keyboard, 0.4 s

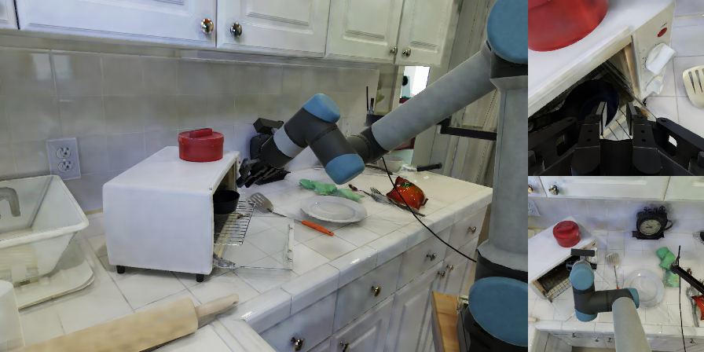R -33 289 857, -59 73 35, 68 21 71, 24. Camera 441, 2 30 95, 100 -5 0

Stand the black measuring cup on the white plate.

> a8 f16 w6
